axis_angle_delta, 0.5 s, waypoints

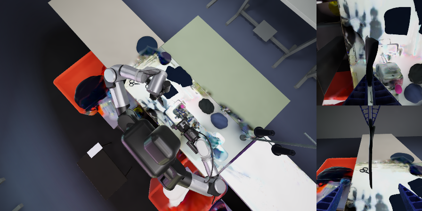R 257 52 325, 1 100 -9, 100 -1 -1, 87. L 261 205 403, 1 0 -100, 100 -1 1, 9. Camera 116 51 1334, 10 11 -99, 74 -67 0

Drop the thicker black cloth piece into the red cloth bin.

right position: -0.4 7.2 0.0; rotation: 0.06 0.99 -0.11 3.9; gripper: 8.8
left position: 0.0 0.0 0.0; gripper: 0.0
